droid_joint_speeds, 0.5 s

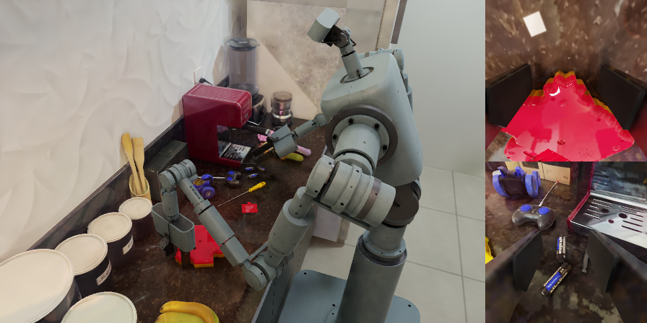R joints 104 -76 -83 -118 45 52 -35, 411 -261 62, 75 40 -53, 47 -88 0, 51. L joints -135 -97 110 -106 1 124 -91, 464 318 27, 0 0 -100, 94 -34 0, 72. Camera -27 995 948, 31 -77 -56, -93 -37 0

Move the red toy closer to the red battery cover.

[0.00, 0.00, 0.00, 0.00, 0.00, 0.00, 0.00, 0.44, 0.03, 0.02, 0.02, 0.02, -0.03, -0.06, -0.03, 0.67]
